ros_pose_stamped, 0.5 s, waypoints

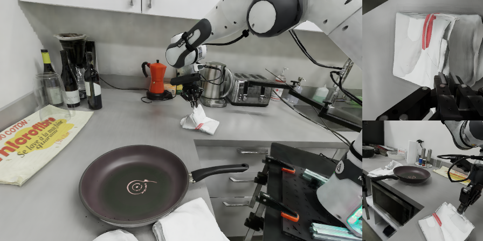R 577 -349 99, -34 -6 -94, 93 14 -34, 9. Camera 285 523 477, 34 -82 -46, -90 -42 9
pose: {position: {x: 0.5765, y: -0.3487, z: 0.0993}, orientation: {x: -0.641, y: -0.747, z: 0.134, w: 0.110}}
gripper: {position: 0.0089}

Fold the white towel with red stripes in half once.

pose: {position: {x: 0.5879, y: -0.3495, z: 0.0838}, orientation: {x: -0.650, y: -0.741, z: 0.126, w: 0.112}}
gripper: {position: 0.0002}
